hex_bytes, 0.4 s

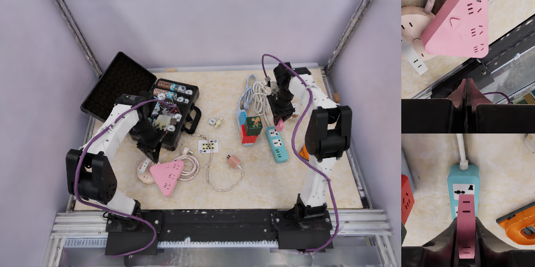R 280 880 548, -3 100 8, 98 2 19, 16. L -192 825 366, 29 94 -18, 81 -34 -47, 0. Camera 982, -3 87 49, 100 4 0

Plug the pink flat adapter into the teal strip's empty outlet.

7C882D894800800800FFF800800800800800800FFF
